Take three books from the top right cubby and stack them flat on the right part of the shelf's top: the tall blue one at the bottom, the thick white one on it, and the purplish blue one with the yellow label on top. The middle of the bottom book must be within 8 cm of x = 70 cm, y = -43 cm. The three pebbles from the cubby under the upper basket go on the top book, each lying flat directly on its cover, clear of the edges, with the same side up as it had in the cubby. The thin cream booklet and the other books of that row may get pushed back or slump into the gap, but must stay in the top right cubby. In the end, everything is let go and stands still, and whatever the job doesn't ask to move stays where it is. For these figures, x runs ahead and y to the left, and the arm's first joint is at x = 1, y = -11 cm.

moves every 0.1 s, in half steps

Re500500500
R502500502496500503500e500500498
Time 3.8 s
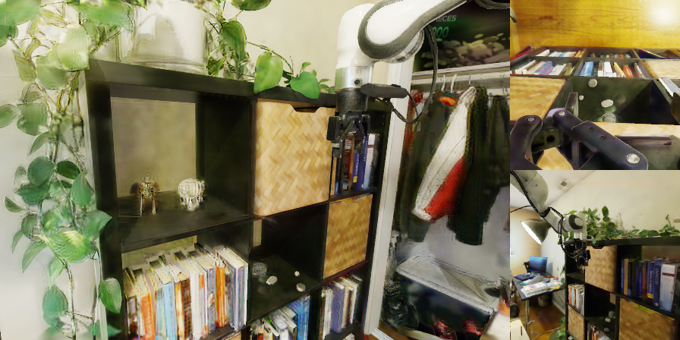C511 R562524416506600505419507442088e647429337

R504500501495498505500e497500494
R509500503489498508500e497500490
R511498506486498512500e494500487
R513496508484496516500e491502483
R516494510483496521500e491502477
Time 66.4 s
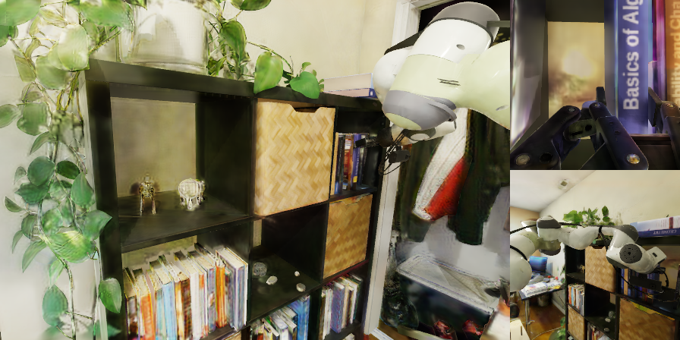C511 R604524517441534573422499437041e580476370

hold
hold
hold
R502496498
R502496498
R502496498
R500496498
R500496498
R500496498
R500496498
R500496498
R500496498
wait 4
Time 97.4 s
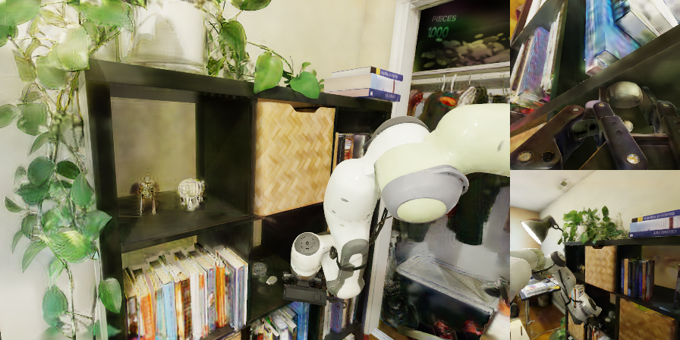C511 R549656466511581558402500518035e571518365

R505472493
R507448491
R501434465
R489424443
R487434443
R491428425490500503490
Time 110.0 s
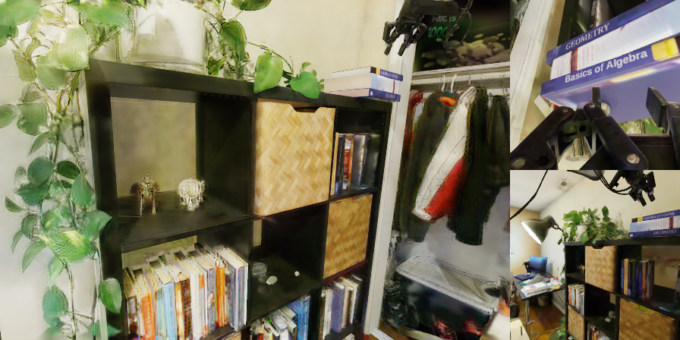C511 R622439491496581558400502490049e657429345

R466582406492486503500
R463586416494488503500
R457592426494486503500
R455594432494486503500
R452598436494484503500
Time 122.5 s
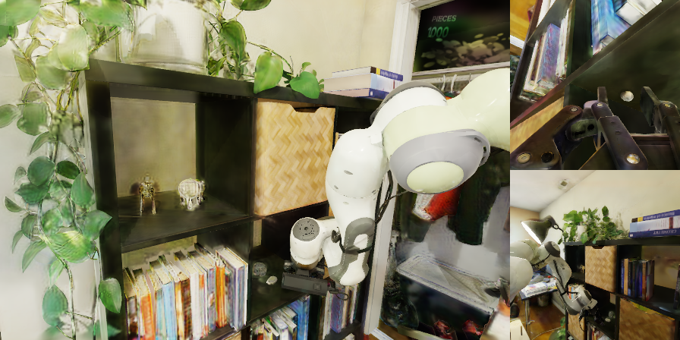C511 R549642462515579559403499525038e569506358

R484546608519490493500
R482544598517490493500
R484546597516490496500
R489546591512492496500
R489542576510494497500
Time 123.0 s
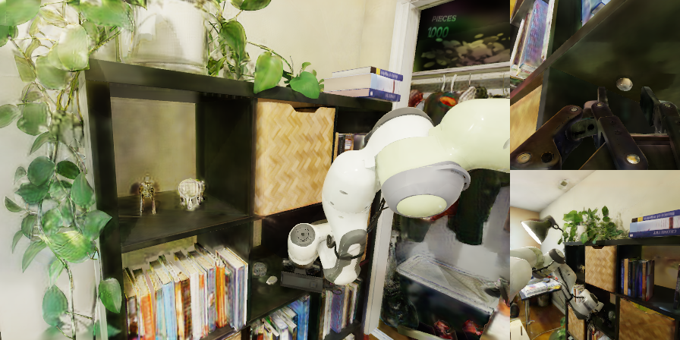C511 R549646475514575564403499523038e570516364

R492542568508494497500
R490538558505494495500
R491536550505494495500
R490534542503494495500
R490530530503494495500
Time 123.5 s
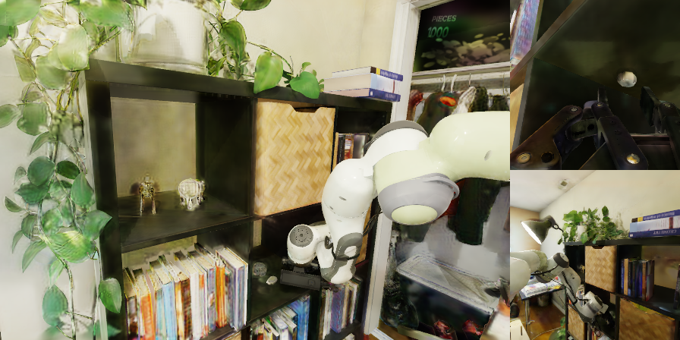C511 R550649484515574565403499523038e573522371

R489530522503494495500
R490532518503494495500
R490532514501494496500e515532520
R492534515501494496500e518532524
R494536515
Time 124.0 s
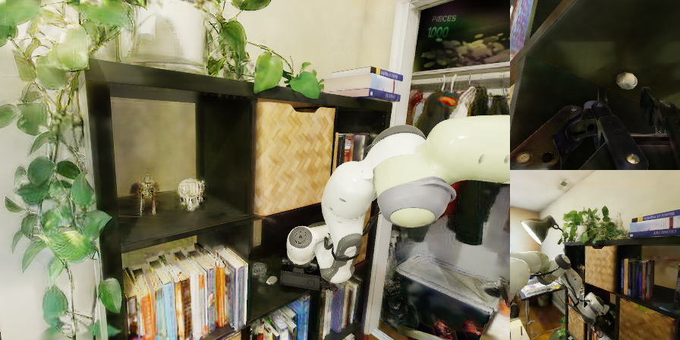C511 R550651487515574566402500522038e575524374

R494536515
R493534509
R490532501
R490528498
R490526498
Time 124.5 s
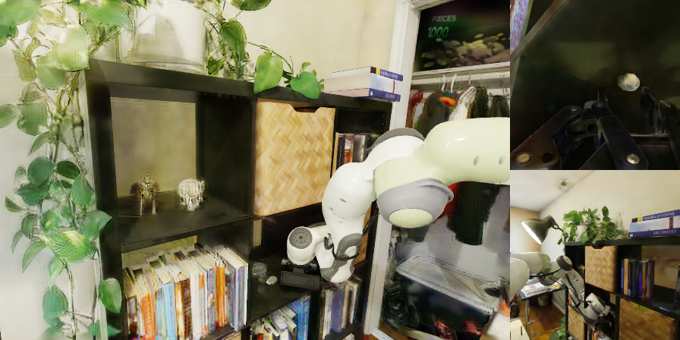C511 R550652488514574566402500521038e576526376

R491524497
R491524497
R493522497
R496516499
R498508502
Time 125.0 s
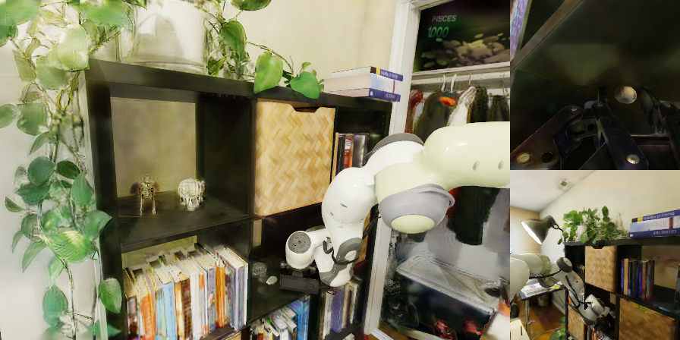C511 R549656488514573566402500521038e577528376

R499500504
hold
hold
hold
hold
hold
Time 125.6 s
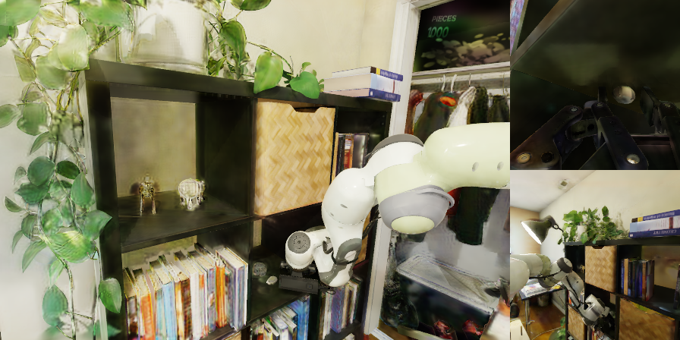C511 R549656488514573566402500521038e577529376

R502498500500500500462
R502498500500500500462
R502500498500500500466
R504500497500500500477
R504500497500500500479
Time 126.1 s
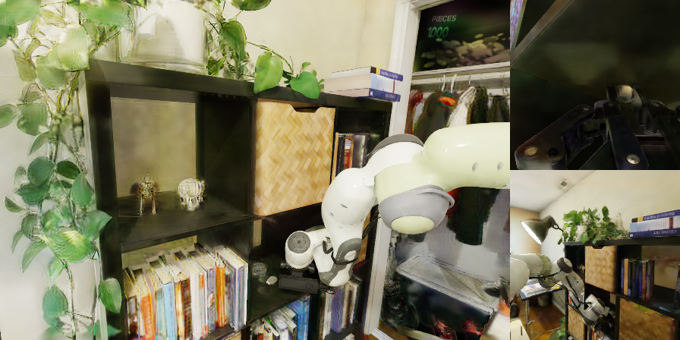C511 R549655488514573567402500521021e577528376

R504500497500500500479
R503476493500500500479
R505450491
R499440464e473432468
R487430437e464418447
R483438428
R487442411494502503490
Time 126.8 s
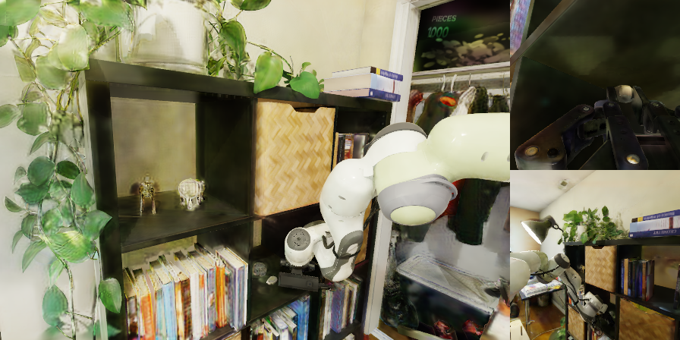C511 R547649483514573567402501520021e574522371

R495448402492504503490
R502452405490504503490
R507452398487506506490
R508452394483506507490
R511456397483506507490
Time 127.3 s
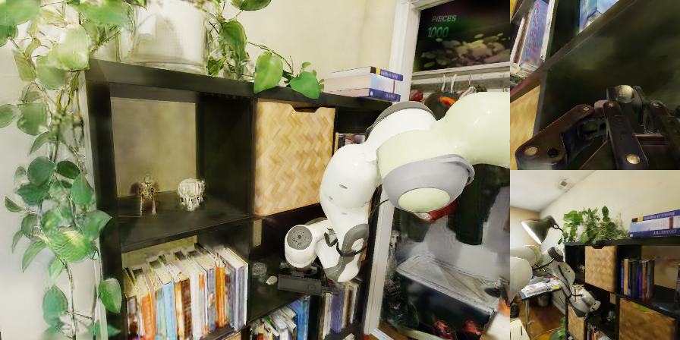C511 R546644468515575564402501522021e569511361

R511452395481506507490
R510448391479506507490
R510450402479504507490
R509436398471500506490
R510424393465494507490
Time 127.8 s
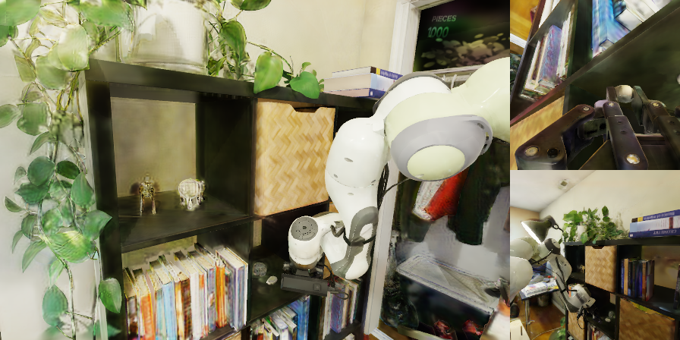C511 R547638453515581556403502524021e570497358

R510406391455488507490
R511390395447482508490
R508370404447476510490
R508352416451472511490
R507334426461466512490
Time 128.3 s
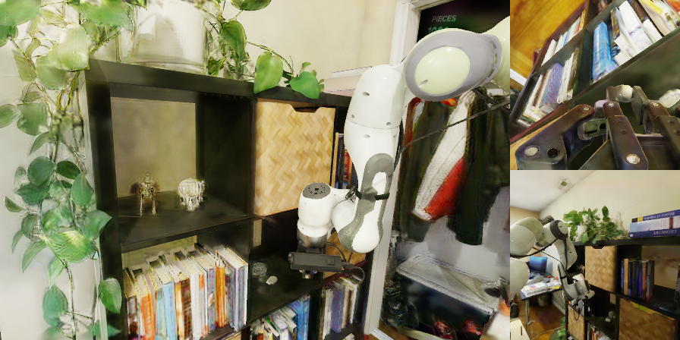C511 R547623438506594533401502511021e584470371

R510368442475472508490
R512366444481470507490
R512364442485464506490
R512350442485456508490
R523336450491452507490
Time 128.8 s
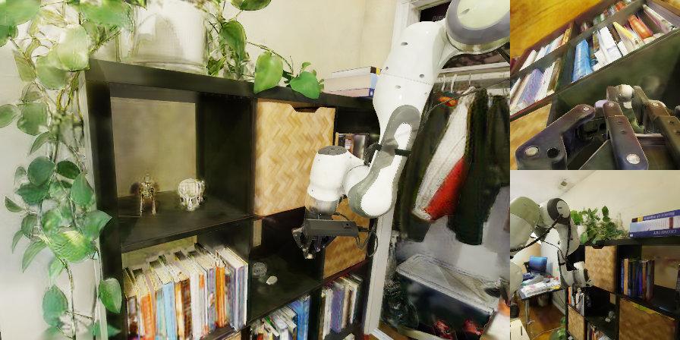C511 R545601430494597522401496489021e605450375

R534330458497452507490
R551338464505450503490
R561346463510450501490
R567356464514450498490
R572362465518450495490
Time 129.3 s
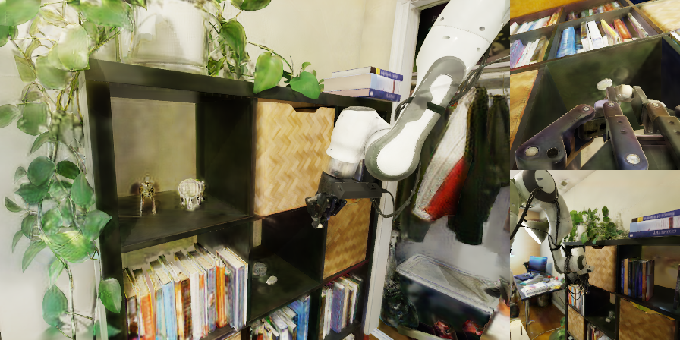C511 R550575427484596522409494459021e627435364

R566378468518456495490
R561392473516462498490
R545426477510474499490
R532456481506486499490
R520478485502494500490
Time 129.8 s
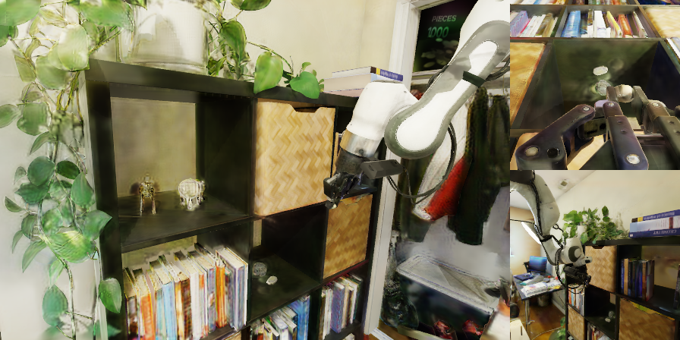C511 R557560424481594527419500442021e639429350

R512490488
R509492491
R505492493
R505490495
R506492497
